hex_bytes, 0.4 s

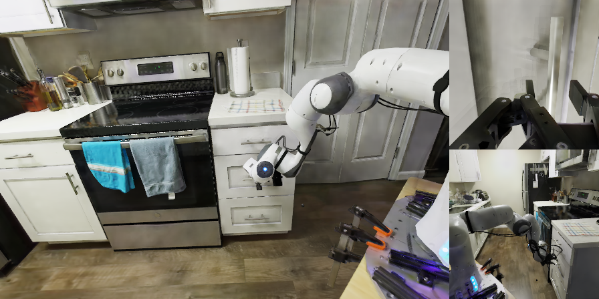R 130 686 1007, 1 65 76, -1 76 -64, 43. Camera 326, -3 44 90, 100 7 0

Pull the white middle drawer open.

8028057F97F88037FBFCC
